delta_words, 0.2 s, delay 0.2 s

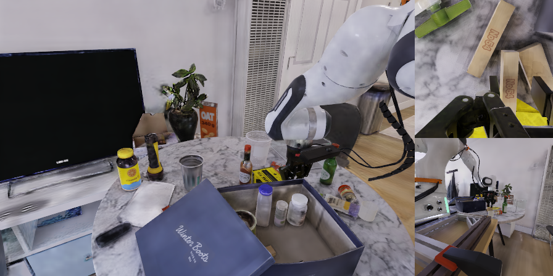R 322 535 695, 4 99 -10, -92 -1 -40, 37. Camera 577, 0 43 90, 100 0 0

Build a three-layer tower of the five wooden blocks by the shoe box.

R down 12 away 5 tipaway 1 cw 1 open 1
